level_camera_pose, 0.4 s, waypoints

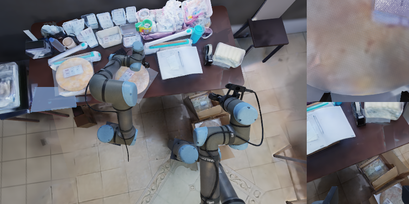R 376 843 201, 12 88 45, 97 -1 -24, 88. L -100 1255 576, 0 100 0, -84 0 54, 88. Camera 1258, 0 98 20, 100 0 0
R594711300512588545597499476088 L475814394500600500416500554088

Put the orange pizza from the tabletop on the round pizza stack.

L471813388500600500416500554088
